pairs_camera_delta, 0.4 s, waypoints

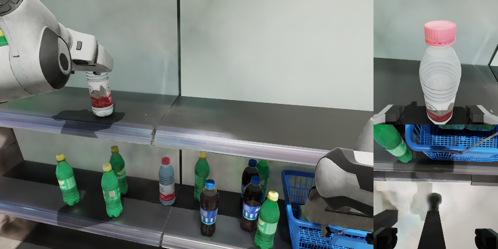R 361 247 546, 0 90 44, 98 9 -19, 78. L -287 -149 679, 5 19 98, 100 6 -7, 62. Camera 774, 0 -89 -45

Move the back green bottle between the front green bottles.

L: position x=-42 y=+160 z=+13 rotation rx=+9.4 ry=+5.5 rz=+0.2
